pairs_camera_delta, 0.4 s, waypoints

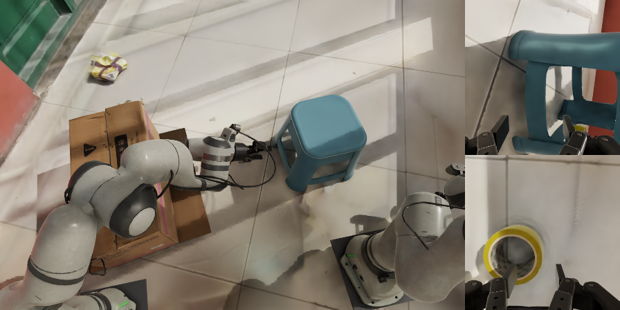R 784 189 1045, 4 42 91, 98 15 -11, 51. L 136 -8 1155, 86 2 51, 46 -47 -75, 68. Camera 1166, -4 -42 -91

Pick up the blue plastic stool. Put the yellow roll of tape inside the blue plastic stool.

R: position x=+2 y=+21 z=+47 rotation rx=+0.0 ry=-0.1 rz=+0.0 grip=-1 | L: position x=+64 y=+14 z=+39 rotation rx=+2.6 ry=+11.4 rz=-5.0 grip=+1
